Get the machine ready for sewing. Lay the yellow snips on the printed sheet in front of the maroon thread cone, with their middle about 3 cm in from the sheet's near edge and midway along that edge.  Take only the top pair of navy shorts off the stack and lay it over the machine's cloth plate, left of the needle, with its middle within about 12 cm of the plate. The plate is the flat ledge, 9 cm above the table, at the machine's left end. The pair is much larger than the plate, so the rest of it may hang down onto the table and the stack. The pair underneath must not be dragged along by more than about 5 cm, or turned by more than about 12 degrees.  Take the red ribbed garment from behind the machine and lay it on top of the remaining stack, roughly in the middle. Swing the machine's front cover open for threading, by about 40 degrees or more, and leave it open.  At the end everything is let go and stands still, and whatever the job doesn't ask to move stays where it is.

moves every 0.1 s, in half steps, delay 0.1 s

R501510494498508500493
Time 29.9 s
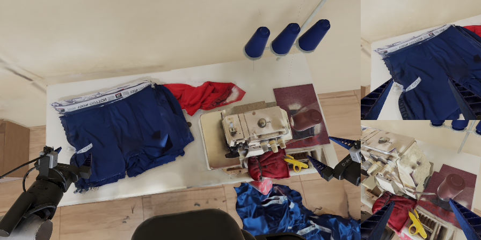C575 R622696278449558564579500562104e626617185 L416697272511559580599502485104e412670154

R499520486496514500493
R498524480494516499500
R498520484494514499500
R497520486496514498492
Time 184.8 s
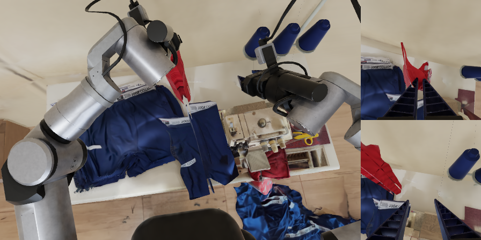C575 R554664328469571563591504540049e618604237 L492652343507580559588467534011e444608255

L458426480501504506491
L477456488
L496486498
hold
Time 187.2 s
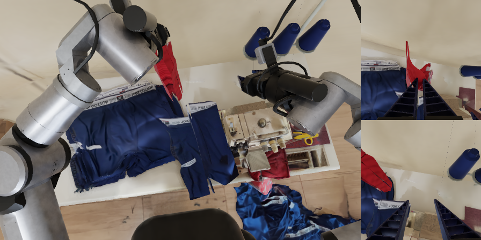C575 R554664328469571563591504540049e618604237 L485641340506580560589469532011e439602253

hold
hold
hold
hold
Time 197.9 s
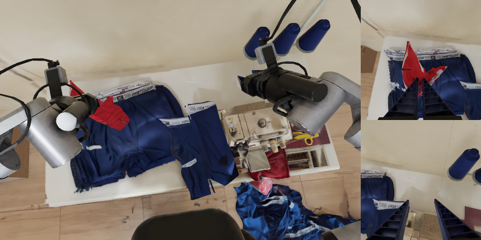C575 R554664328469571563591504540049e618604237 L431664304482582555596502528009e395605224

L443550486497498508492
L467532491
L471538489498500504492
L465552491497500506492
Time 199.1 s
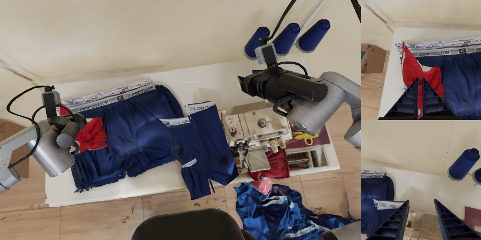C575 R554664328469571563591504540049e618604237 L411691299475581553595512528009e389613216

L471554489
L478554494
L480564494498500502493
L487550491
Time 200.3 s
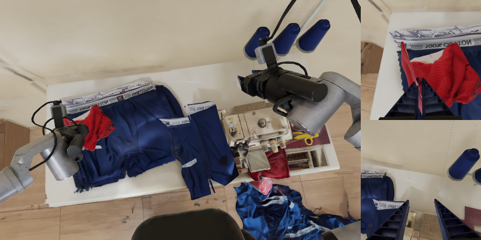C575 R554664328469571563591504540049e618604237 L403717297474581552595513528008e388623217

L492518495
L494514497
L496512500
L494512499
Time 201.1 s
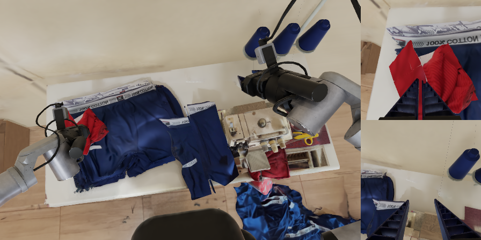C575 R554664328469571563591504540049e618604237 L402722297473581552595513528008e389626218

hold
hold
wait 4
L506472501502500498494
L512444503503500494494
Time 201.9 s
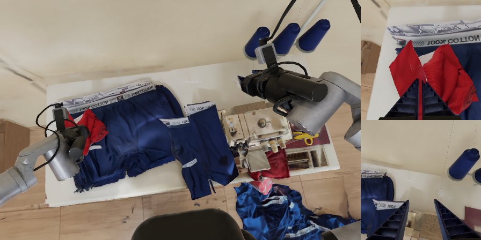C575 R554664328469571563591504540049e618604237 L402721296473581552595513528008e388625218

L519422510503500492494
L521414512505500492494
L523414510505502492494
L523414510505502492494
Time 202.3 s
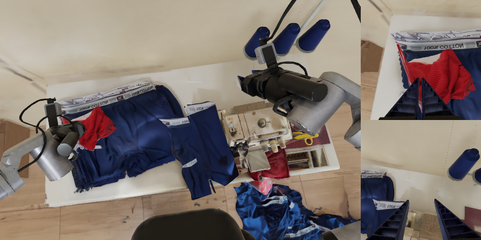C575 R554664328469571563591504540049e618604237 L405707296477582552595508529008e387618214

L527414511505500492494
L531412511505500494494
L537410512505502494494
L541408512507502493494
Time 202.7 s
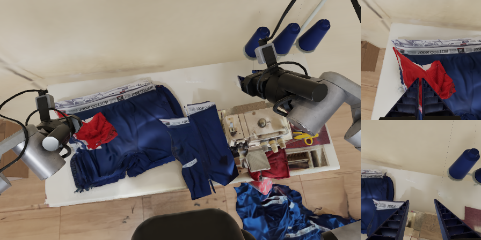C575 R554664328469571563591504540049e618604237 L410691297482583553596502529007e387611211

L545408512507502493494
L547408511505502494494
L551408513505502494494
L553410513505502492494
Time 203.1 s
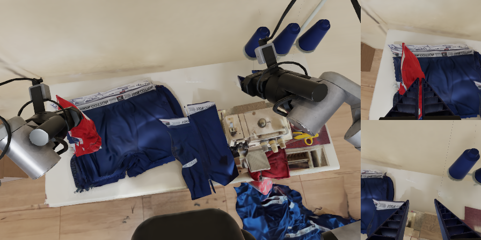C575 R554664328469571563591504540049e618604237 L419673298486582555596497529007e389606211

L561418514505500492494
L567424517505500492494
L571442515505502492494
L567454515507502493494
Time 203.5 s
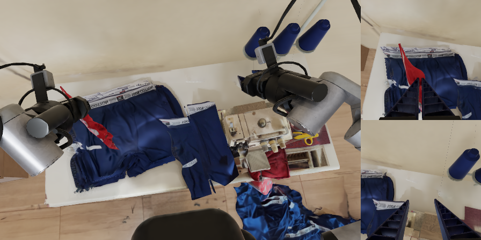C575 R554664328469571563591504540049e618604237 L431659301490582556595491529007e392602217

L557466510503502494494
L557472512502500496494
L567476513505500494494
L561480512505502494494
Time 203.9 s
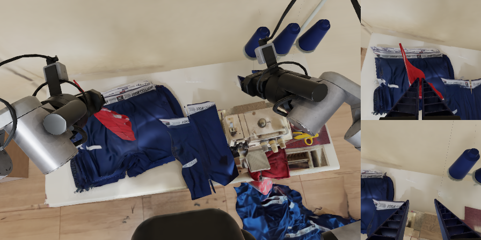C575 R554664328469571563591504540049e618604237 L444653303494582557595487529007e397601225

L559480512502502496495
L563480512502500496495
L559480512505502494495
L533486509
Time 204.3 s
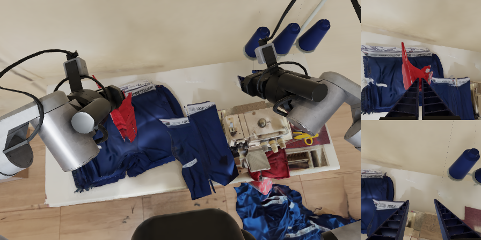C575 R554664328469571563591504540049e618604237 L457651305497581558594483529007e403600232

L527488507
L531488507502500498495
L530488505
L524490504502500498495
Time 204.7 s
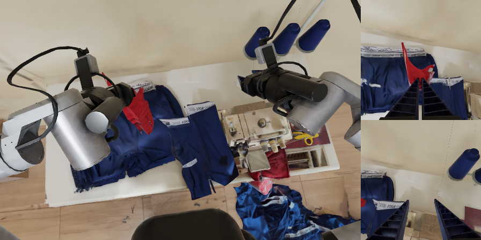C575 R554664328469571563591504540049e618604237 L463649306498581559594481528007e407600235

L520490504
L516492506
L514492503502500498495
L512494503
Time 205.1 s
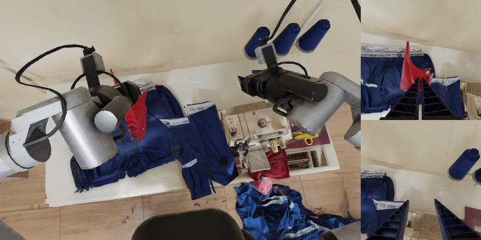C575 R554664328469571563591504540049e618604237 L466648307499580560594480528003e409599237

L512494503
L512492501
L510494501
L508496501
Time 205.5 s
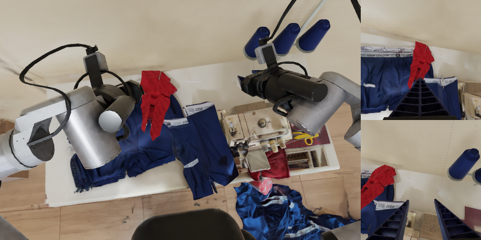C575 R554664328469571563591504540049e618604237 L468648307499580560594480528000e411599238

L504496502
L502496502
L500496500
L500496500
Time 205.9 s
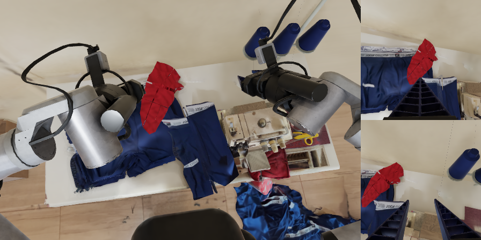C575 R554664328469571563591504540049e618604237 L469648307500580560594479528000e411599239

L502496500
hold
hold
hold
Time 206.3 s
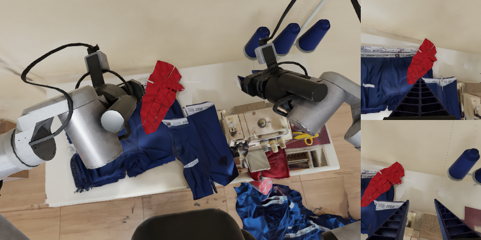C575 R554664328469571563591504540049e618604237 L469648307499580560594480528000e411599239

hold
L503528494497490494514
L503558490495480489508
L501550490495488493500
L503548490494486495505
L505562490495478491507
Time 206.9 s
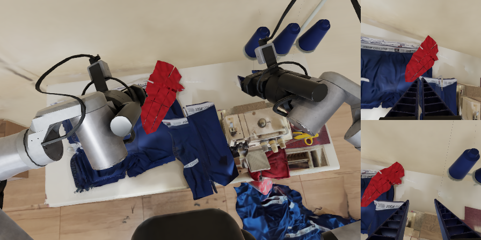C575 R554664328469571563591504540049e618604237 L470655306497581558589475539009e411602240

L503564486493482493500
L501562488493482491508
L505568488495478489508
L503562486495482493500
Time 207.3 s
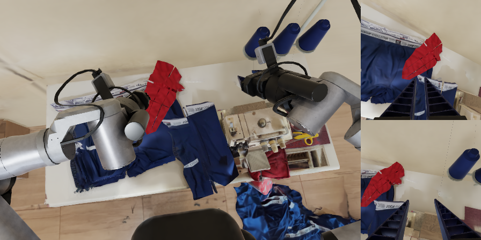C575 R554664328469571563591504540049e618604237 L470668304494584555580471553019e413607243

L503560486493482493508
L503568488493478489508
L503562488493482491500
L503560488493480491508
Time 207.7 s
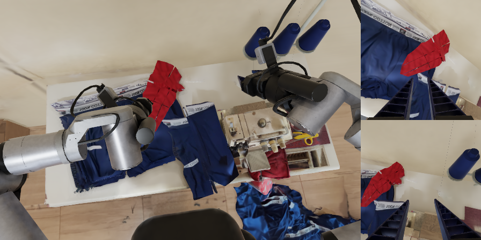C575 R554664328469571563591504540049e618604237 L471680302492586550569469565029e414613246

L503568488495476489508
L501562486495482493500
L503562486493484493508
L503568490495480491508
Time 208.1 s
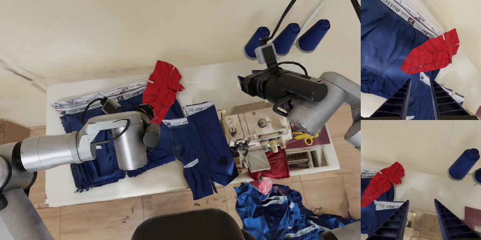C575 R554664328469571563591504540049e618604237 L472693300490588546557467575038e416619248

L499564490495480491500
L501558492495486493500
L500554496496488496500
L499550494498490496500
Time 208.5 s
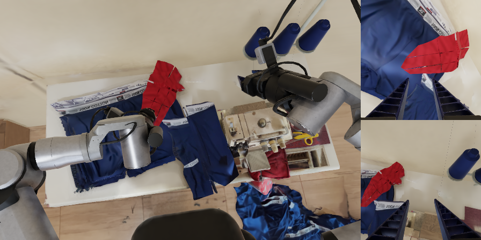C575 R554664328469571563591504540049e618604237 L473705299490590542545466583044e417626248

L498528496498494498500
L498524496498496498500
L500526498500496498500
L498528496498496500500
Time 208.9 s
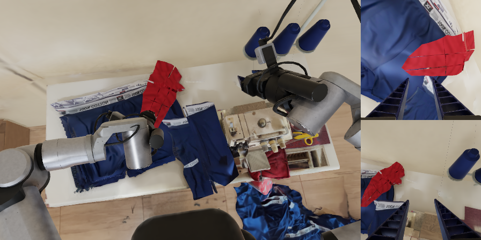C575 R554664328469571563591504540049e618604237 L472711299490590542541465584044e418630249

L500522498498496498500
L500516500
L498514498
L500514498500498500500
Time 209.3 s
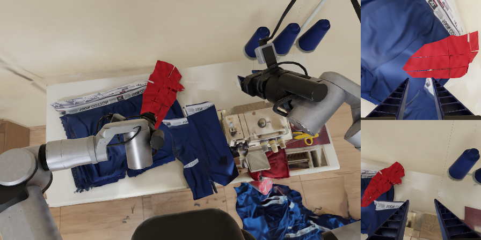C575 R554664328469571563591504540049e618604237 L472714299490590541539465585044e418633249

L498514498
L498514496498496500500
L498512498
L500508498
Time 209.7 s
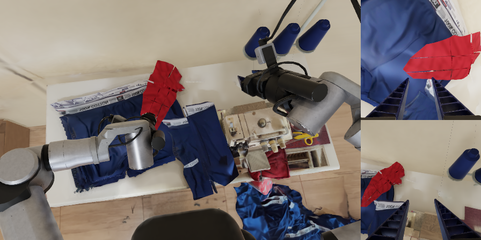C575 R554664328469571563591504540049e618604237 L473716298489590541538465586044e419634249

L498506498
hold
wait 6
L499512510502500498500
L496524516
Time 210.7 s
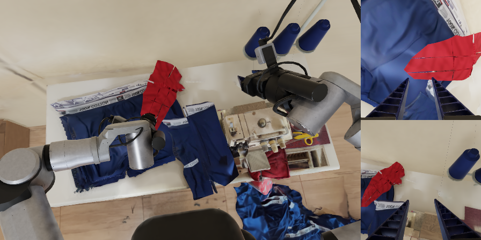C575 R554664328469571563591504540049e618604237 L472718299489590541537465586044e419635249

L495526512502500500500
L497514508
L499510506
L497512508500500498500
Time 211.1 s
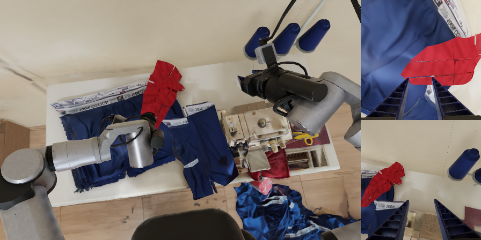C575 R554664328469571563591504540049e618604237 L472722301489590543537464586044e419637248

L497514506
L495510506502498500500
L497508508
L500510504
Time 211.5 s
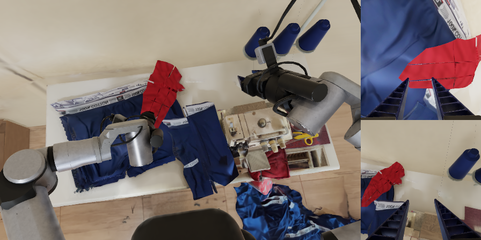C575 R554664328469571563591504540049e618604237 L471724303490590543536463586044e419638248

L500508504
L500508504
L500504504
hold
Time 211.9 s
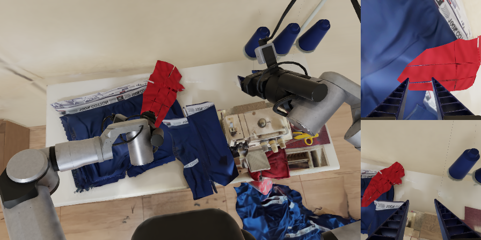C575 R554664328469571563591504540049e618604237 L471725303490590543535463586044e420639248

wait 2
L500504500
L500508500
L500510498
L500510498
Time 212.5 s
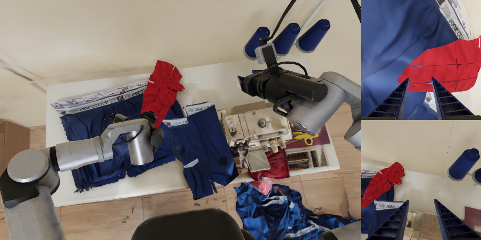C575 R554664328469571563591504540049e618604237 L471726304490590543536463586044e420640248

L500510500
L498510500
L498510500
L500510500
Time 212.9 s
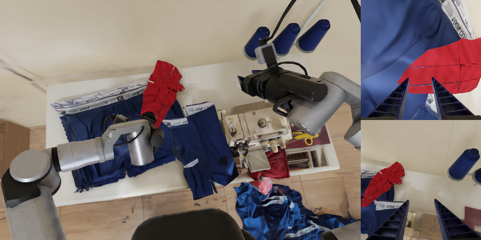C575 R554664328469571563591504540049e618604237 L471728304490590543536463586044e420641248

L500510500
L500510500
L500510500
L500508500
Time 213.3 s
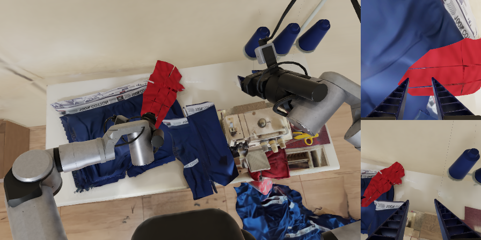C575 R554664328469571563591504540049e618604237 L471730304490590543536463586044e421642248

L498510500
L500510500
L500510498
L500510500
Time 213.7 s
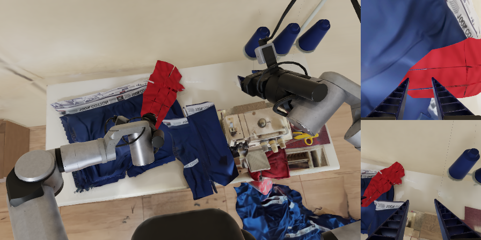C575 R554664328469571563591504540049e618604237 L471732304490590543536463586044e421643248

L498510500
L500500500
L500500500
hold
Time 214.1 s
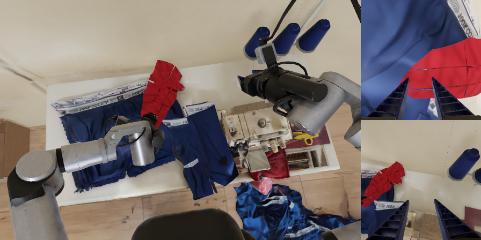C575 R554664328469571563591504540049e618604237 L472733304490589544536462585044e422644248

hold
L500502500500500500460
L500504500500500500460
L500504498500500500471
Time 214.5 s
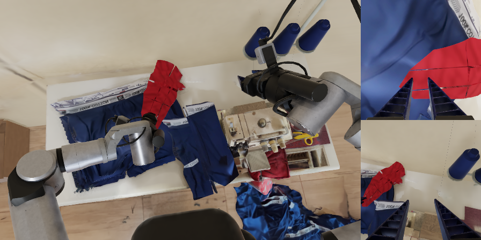C575 R554664328469571563591504540049e618604237 L472733304490589544536462586019e422644248

L500502500500500500492
hold
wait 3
L500486502502500500516
L502472504502500500516
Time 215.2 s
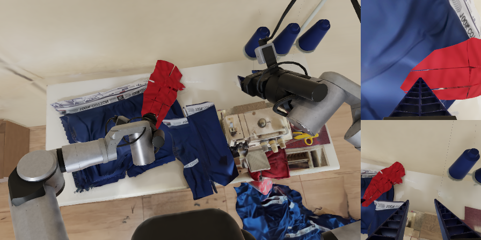C575 R554664328469571563591504540049e618604237 L472733304490589544536462585002e422644248

L503474508502500498540
L503484510502500498533
L501492510502500498520
L503492512
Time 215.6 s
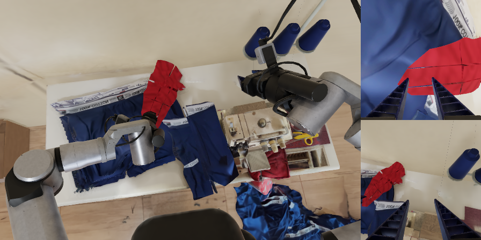C575 R554664328469571563591504540049e618604237 L472730305491589545536461585046e421642248

L503492512504500498500
L503492510
L502494504
L500496502
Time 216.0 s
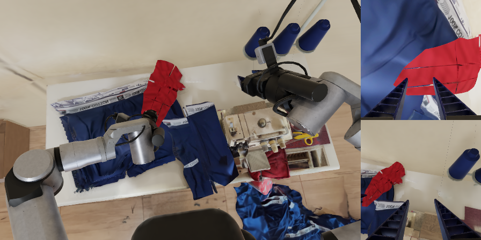C575 R554664328469571563591504540049e618604237 L473729306491588546536460584048e421642248

L500496504
L500496504
L500496504
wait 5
L500504500
L500510500
L500510498
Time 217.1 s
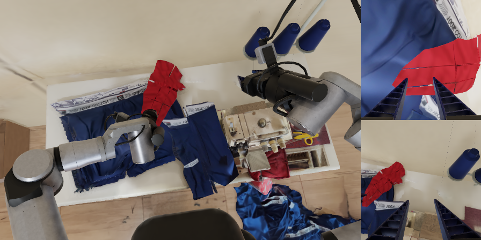C575 R554664328469571563591504540049e618604237 L473729307492588546535459584048e421642248

L500512496
L500512498
L500512496
L502512498
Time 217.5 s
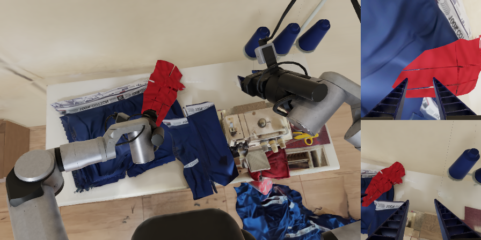C575 R554664328469571563591504540049e618604237 L473730307492588546535459584048e421643248

L502514498
L500510496
L500510496
L502512498
